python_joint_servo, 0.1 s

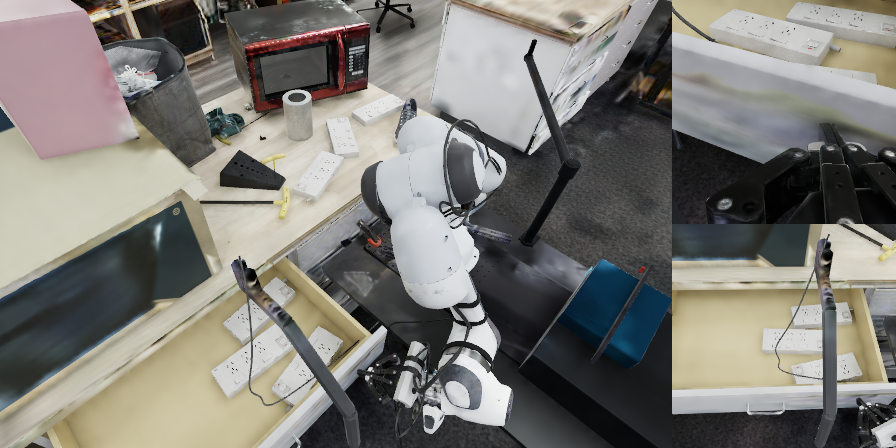R joints 94 50 37 -119 -82 87 -15, 453 125 -73, 32 -84 -44, -93 -37 3, 0. Camera 760 334 921, -47 -46 -76, -70 71 0
arm.servo_j([1.649, 0.878, 0.653, -2.080, -1.424, 1.517, -0.270])
arm.gripper.move(0.000)

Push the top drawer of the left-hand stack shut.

arm.servo_j([1.632, 0.859, 0.648, -2.114, -1.435, 1.532, -0.263])
